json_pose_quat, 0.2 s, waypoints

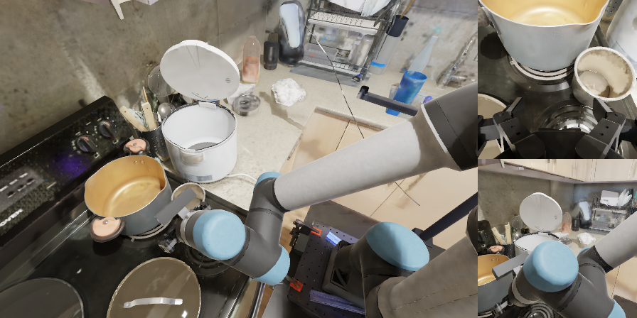R 491 179 310, 60 -16 -78, -20 -98 5, 85. Camera 222 343 885, 32 -58 -75, -88 -48 0
{"arm": {"position": [0.491, 0.179, 0.310], "rotation": [0.056, 0.940, -0.085, 0.326], "gripper": 0.085}}

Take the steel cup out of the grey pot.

{"arm": {"position": [0.479, 0.146, 0.285], "rotation": [0.076, 0.915, -0.150, 0.366]}}
